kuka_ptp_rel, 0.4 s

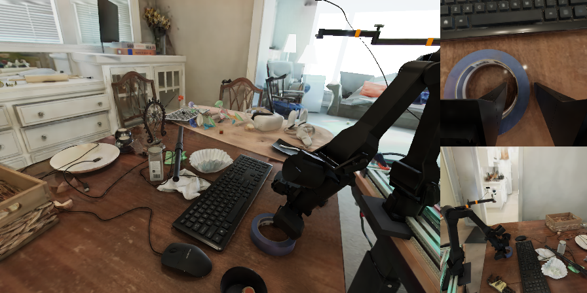R joints 24 97 37 -9 18 40, 306 79 17, 44 -15 -88, -32 -95 0, 38. Camera 381 535 411, 19 -89 -42, -97 -23 6

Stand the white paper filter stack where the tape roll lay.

PTP_REL {A1 0.23, A2 -1.83, A3 0.66, A4 -2.59, A5 0.06, A6 0.22}
GRIP(35.6)
